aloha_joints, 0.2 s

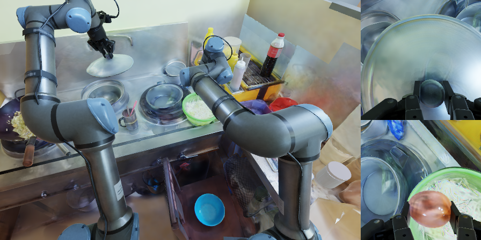R joints -67 -121 -66 -59 88 41, 798 -118 222, 38 12 -92, -28 -93 -24, 48. L joints -73 -126 -28 -103 84 25, 772 366 392, 24 -4 -97, -17 -99 0, 30. Camera -72 -43 859, 67 3 -74, 5 -100 0
[-1.279, -2.198, -0.496, -1.796, 1.463, 0.434, 0.34, -1.168, -2.119, -1.155, -1.026, 1.535, 0.716, 0.55]

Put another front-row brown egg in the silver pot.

[-1.279, -2.198, -0.496, -1.796, 1.463, 0.434, 0.00, -1.116, -2.333, -0.976, -0.953, 1.529, 0.686, 0.29]
